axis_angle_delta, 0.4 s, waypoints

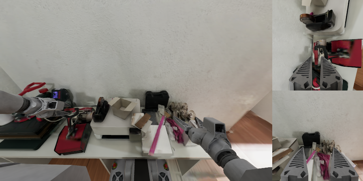R 214 -262 287, 93 -2 -37, -3 -100 -3, 119. L 282 510 286, 64 5 -77, -77 -7 -64, 37. Base. Camera -114 25 702, 84 2 -55, 1 -100 -1

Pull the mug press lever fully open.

right position: 0.0 0.0 0.0; rotation: -0.20 -0.96 0.18 0.1
left position: 2.1 0.3 -2.4; rotation: 0.47 0.74 0.48 0.3; gripper: 3.7
base: 0.0 0.0 0.0
